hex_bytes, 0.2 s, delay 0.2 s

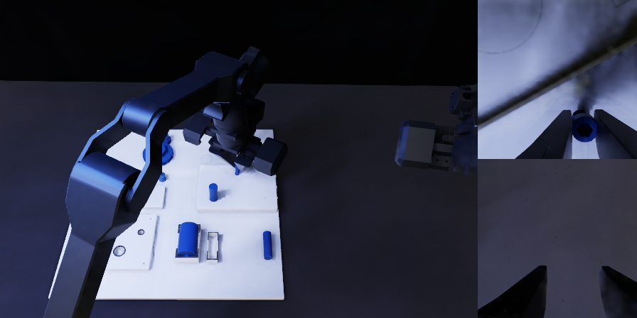R 314 493 441, 13 71 69, 98 0 -18, 27. L -6 659 556, 8 99 13, 88 -1 -48, 9. Camera 705, 0 76 65, 100 0 0

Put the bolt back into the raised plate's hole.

800800800800800800ABE7DF80082C7F787C7FFF7A
